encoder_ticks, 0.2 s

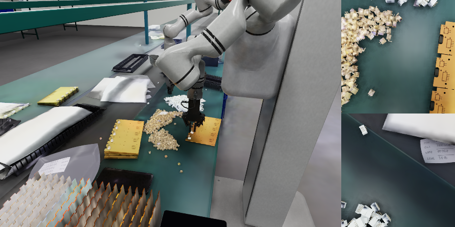R joints 56 76 -154 -68 -92 -60 180, 351 -268 11, 0 0 -100, 58 -81 0, 8. L joints -45 -109 145 111 135 98 -189, 164 82 19, 0 0 -100, -99 -11 0, 13. Camera 66 803 479, 22 -85 -48, -97 -25 0
2684,2910,290,1273,1004,1364,4093,8,1531,804,3693,3309,3582,3161,-106,13

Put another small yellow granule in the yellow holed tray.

2701,2879,295,1215,1006,1344,4133,0,1529,819,3661,3346,3560,3197,-141,13
